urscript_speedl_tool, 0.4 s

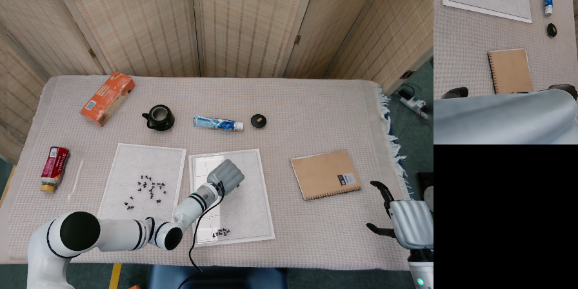R 402 679 132, -43 77 48, 3 -52 86, 103, tips -17 69 145, -20 159 147, -29 79 93, -42 84 75, -56 85 63. L 28 816 223, 17 98 -12, 71 -4 71, 10, tips 5 99 111, 25 114 141, 24 81 82, 39 86 72, 57 83 68. Camera 875, -2 91 42, 100 2 0

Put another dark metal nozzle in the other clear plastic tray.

speedl(in_tool([0.000, 0.000, 0.000, 0.00, 0.00, 0.00]), a=5) # right
rq_move(0) # right
set_thumb([0.000, 0.000, 0.000]) # right
set_index([0.000, 0.000, 0.000]) # right
set_middle([0.000, 0.000, 0.000]) # right
set_ring([0.000, 0.000, 0.000]) # right
set_little([0.000, 0.000, 0.000]) # right
speedl(in_tool([-0.023, 0.060, 0.068, 0.01, 0.05, -0.04]), a=5) # left
rq_move(243) # left
set_thumb([0.000, 0.000, 0.000]) # left
set_index([0.000, -0.002, -0.001]) # left
set_middle([0.000, 0.000, 0.000]) # left
set_ring([0.000, 0.000, 0.000]) # left
set_little([0.000, 0.000, 0.000]) # left
